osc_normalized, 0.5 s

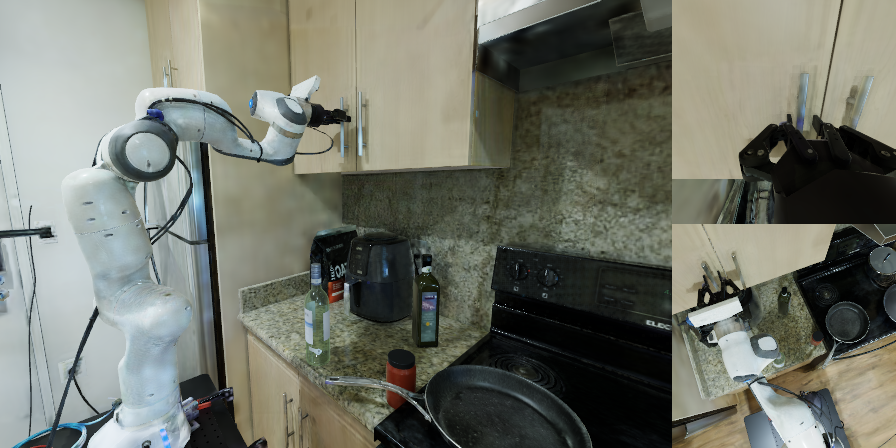R 663 104 767, 100 4 0, 4 -100 0, 43. Camera -39 -740 550, 61 78 -14, 79 -62 -2

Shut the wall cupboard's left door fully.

[-0.323, -0.016, 0.141, -0.001, -0.002, 0.004, -1.00]
